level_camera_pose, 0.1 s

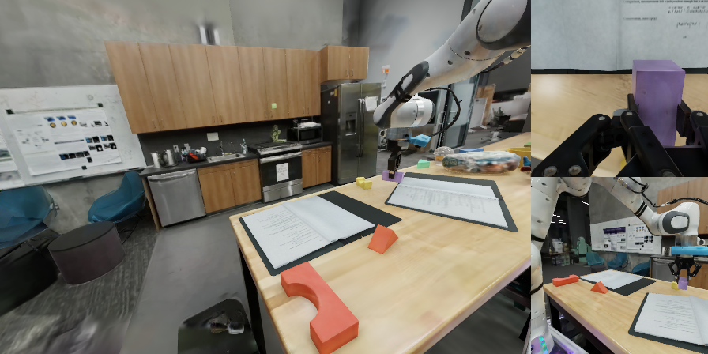R 551 293 788, -2 100 2, -71 0 -71, 31. Camera 369, -3 30 95, 100 10 0
R638573447498600502429500429031

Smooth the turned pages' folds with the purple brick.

R631571437500600500426500433000
